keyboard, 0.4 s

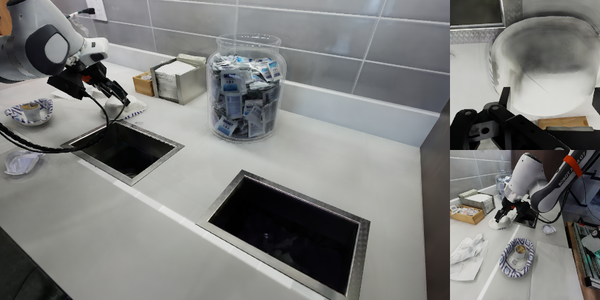R -350 350 738, 23 88 42, -83 -5 56, 87. Camera 389, 1 60 80, 100 -1 0

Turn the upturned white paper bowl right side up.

> s1 x1
